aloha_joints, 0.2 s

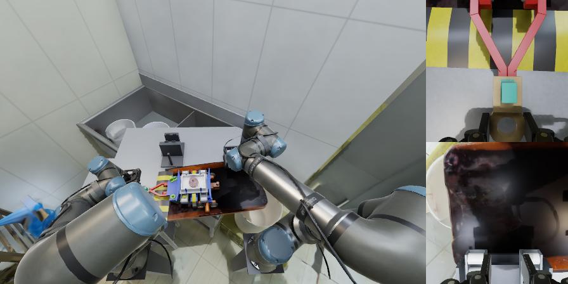R joints -61 -76 -122 -72 88 206, 391 -249 200, -1 -2 -100, -6 100 -2, 35. L joints -48 -73 -148 -56 78 129, 301 319 54, 3 -27 -96, -100 -6 -1, 38. Camera -92 -51 951, 63 -4 -77, -4 -100 2
[-0.835, -1.281, -2.584, -0.985, 1.358, 2.259, 0.44, -1.064, -1.330, -2.137, -1.248, 1.534, 3.589, 0.40]

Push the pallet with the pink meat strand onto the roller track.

[-0.815, -1.294, -2.574, -0.987, 1.361, 2.286, 0.00, -1.064, -1.330, -2.137, -1.248, 1.534, 3.589, 0.40]
